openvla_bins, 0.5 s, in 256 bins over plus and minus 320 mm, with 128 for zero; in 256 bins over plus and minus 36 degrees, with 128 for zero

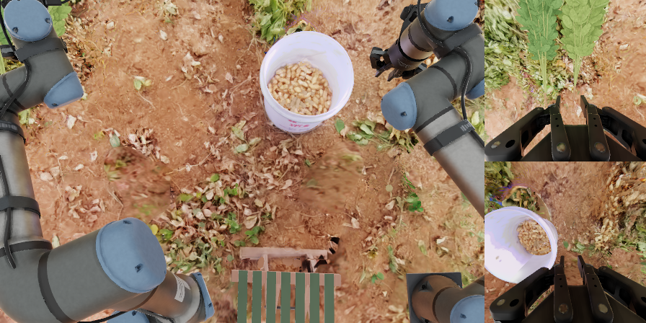R 364 -223 964, -2 14 99, 94 34 -3, 27. L -516 -262 948, -44 -3 90, 88 -20 42, 38. Camera 1304, 1 -14 -99

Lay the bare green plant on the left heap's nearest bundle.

done
